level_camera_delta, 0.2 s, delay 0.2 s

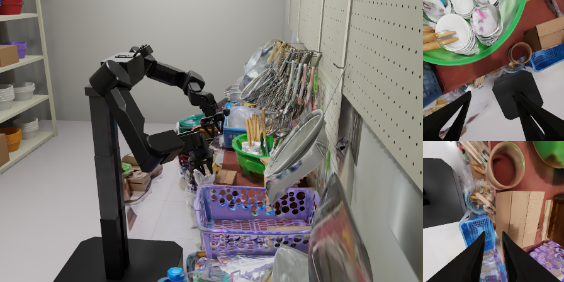R -16 755 1670, 31 94 11, 94 -28 -21, 30. L 25 661 1928, 30 94 -17, -51 1 -86, 79. Camera 853, 0 34 94, 100 0 0

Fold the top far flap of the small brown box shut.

R491549498497500488499 L500500500500500500499
